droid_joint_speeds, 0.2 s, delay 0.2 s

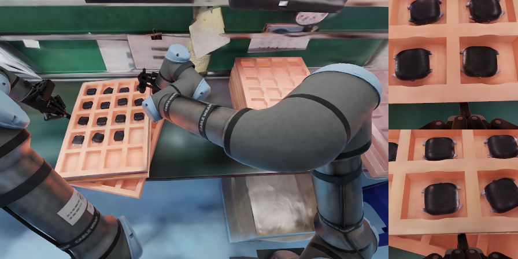R joints -50 -128 -82 -45 110 -50, 616 153 109, -2 43 -90, 100 4 -1, 0. L joints -50 -121 -86 -79 70 130, 600 517 96, 2 -43 -90, -100 -5 0, 0. Camera 82 -2 768, 54 -3 -84, -4 -100 2

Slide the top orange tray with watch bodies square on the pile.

[0.00, 0.00, -0.05, 0.05, 0.00, 0.00, 1.00, 0.00, -0.04, 0.00, 0.03, 0.00, 0.04, 1.00]
